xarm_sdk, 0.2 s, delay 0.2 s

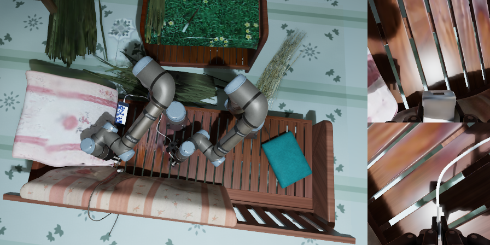R -282 207 51, -14 20 -97, 79 -56 -24, 7. L -321 555 151, -8 -28 -96, -25 -92 29, 38. Camera -464 137 1750, 25 3 -97, 12 -99 0
right.set_servo_cartesian([-281.8, 206.7, 51.4, -166.2, -4.6, 53.4])
right.set_gripper_position(71)
left.set_servo_cartesian([-320.7, 554.7, 150.8, 163.1, 0.1, -15.4])
left.set_gripper_position(364)

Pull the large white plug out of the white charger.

right.set_servo_cartesian([-281.8, 204.9, 44.6, -166.3, -4.6, 53.6])
right.set_gripper_position(0)
left.set_gripper_position(0)
